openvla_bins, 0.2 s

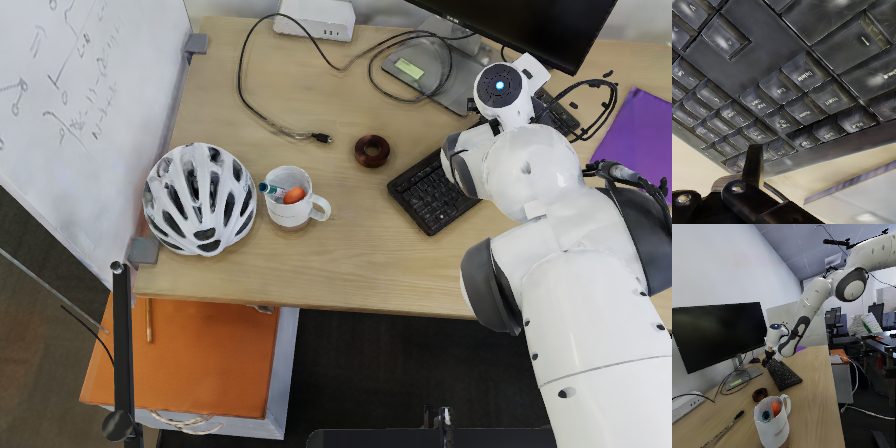R 362 -244 1166, 32 -8 94, -95 -7 31, 87. Camera 965, 1 -46 -89

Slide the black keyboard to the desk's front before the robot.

128 130 132 127 128 128 255
